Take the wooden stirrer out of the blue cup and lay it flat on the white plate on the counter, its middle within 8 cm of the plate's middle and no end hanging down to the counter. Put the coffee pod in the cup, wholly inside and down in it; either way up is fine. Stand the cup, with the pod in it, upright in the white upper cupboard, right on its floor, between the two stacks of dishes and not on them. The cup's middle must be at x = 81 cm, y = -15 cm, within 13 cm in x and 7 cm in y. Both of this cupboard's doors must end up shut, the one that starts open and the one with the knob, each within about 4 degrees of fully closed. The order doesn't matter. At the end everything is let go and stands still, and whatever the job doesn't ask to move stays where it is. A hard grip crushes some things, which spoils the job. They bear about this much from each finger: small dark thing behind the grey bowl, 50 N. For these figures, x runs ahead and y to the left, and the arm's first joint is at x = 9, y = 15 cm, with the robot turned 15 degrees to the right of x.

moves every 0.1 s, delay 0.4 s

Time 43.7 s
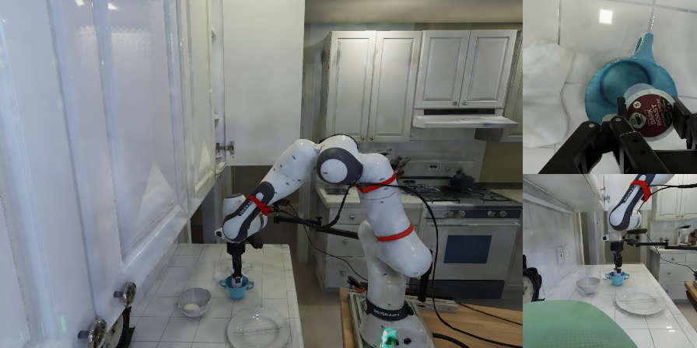C514 R476674501502600498514498401044e555538451

R493508508
R493506508
R493506508501500501514
R493506508501500501510
R494506507501500501510
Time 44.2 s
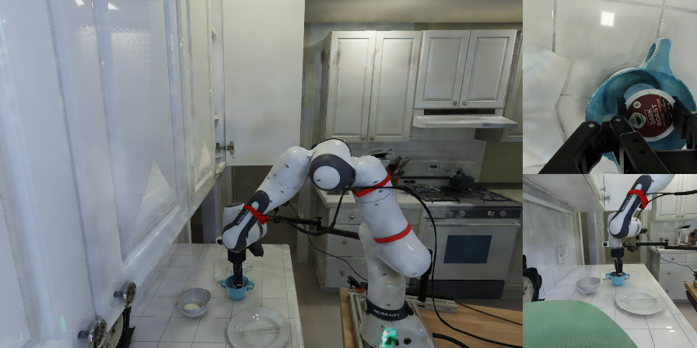C514 R476681501503600499514499401044e550542450

R495506506
R497505503
R498503501
hold
hold
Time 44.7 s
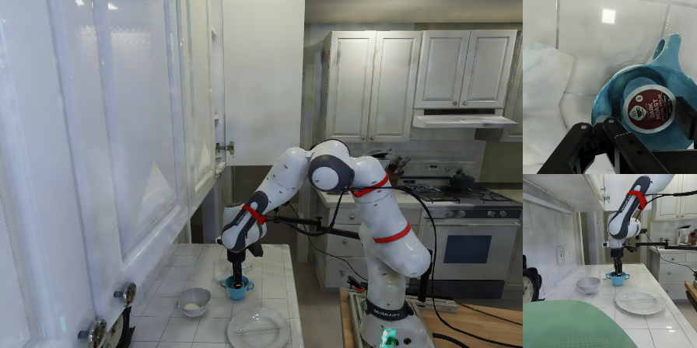C514 R475681503502600499514499401054e550542451

R500498499
R501498499
R501498499
R501498499
R501498499
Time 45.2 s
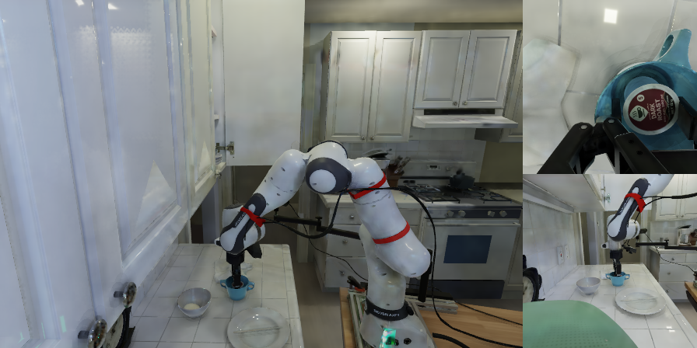C514 R474683503502600500515500401054e548543451

R501498499
R501498499
R501498499
R501498499
R501488499
R501477499
R505463499500501502500
R510452498500502503500
R524461495500505511495
R536474490500508519495
R547489488500510527493
R546498484498508527500
R545501485499506522500
